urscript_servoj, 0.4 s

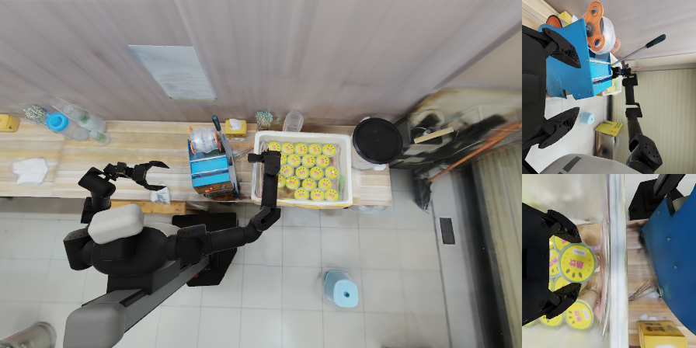R joints -33 -73 30 -73 13 -1 85, 411 -589 184, 0 1 -100, 99 -12 0, 85. L joints -30 27 -18 -136 28 63 -65, 331 -58 412, -11 -94 -31, -99 12 0, 92. Camera 90 -529 1456, 22 0 -98, -5 -100 -1
servoj([-0.5727, -1.2696, 0.5280, -1.2758, 0.2280, -0.0166, 1.4907]) # right
rq_move(20) # right
servoj([-0.5186, 0.4706, -0.3129, -2.3728, 0.4840, 1.1034, -1.1318]) # left
rq_move(1) # left

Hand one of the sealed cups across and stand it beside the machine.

servoj([-0.5946, -1.3022, 0.5064, -1.3122, 0.2095, -0.0002, 1.5353]) # right
rq_move(68) # right
servoj([-0.6079, 0.4354, -0.3206, -2.3278, 0.4935, 1.1563, -1.1341]) # left
